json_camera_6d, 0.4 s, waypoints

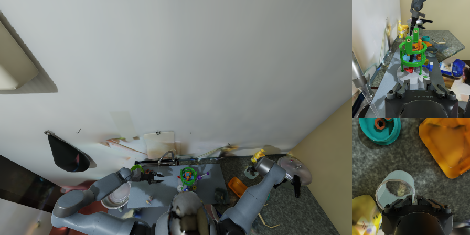R 660 492 1240, 0 49 87, -100 1 0, 12. L -104 480 1058, 87 28 42, 11 71 -69, 33. Camera 1313, -1 -70 -72
{"right": {"position": [0.660, 0.492, 1.240], "rotation": [0.009, 0.872, -0.489, -1.000, 0.010, 0.000], "gripper": 0.012}, "left": {"position": [-0.104, 0.480, 1.058], "rotation": [0.489, -0.644, -0.589, 0.106, 0.714, -0.692], "gripper": 0.033}}

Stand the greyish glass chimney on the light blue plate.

{"right": {"position": [0.658, 0.484, 1.232], "rotation": [0.005, 0.873, -0.487, -1.000, 0.007, 0.001], "gripper": 0.000}, "left": {"position": [-0.103, 0.480, 1.058], "rotation": [0.489, -0.644, -0.588, 0.106, 0.713, -0.693], "gripper": 0.034}}
